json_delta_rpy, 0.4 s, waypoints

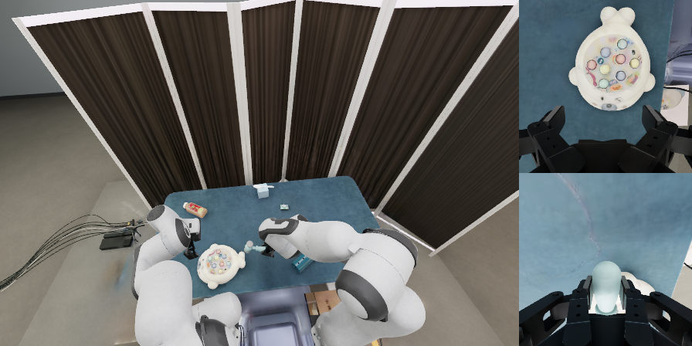R 331 39 123, 4 51 -86, -100 8 0, 28. L 303 354 239, 8 -17 -98, -98 -18 -5, 85. Camera -122 47 1149, 70 0 -72, -2 -100 -2

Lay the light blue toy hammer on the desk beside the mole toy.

{"right": {"position": {"x": -3.5, "y": -35.8, "z": -58.5}, "rotation": {"roll": 0.1, "pitch": 0.4, "yaw": 0.3}, "grip": 0.12}, "left": {"position": {"x": -1.9, "y": 2.2, "z": 1.4}, "rotation": {"roll": 0.0, "pitch": 0.1, "yaw": -0.1}}}
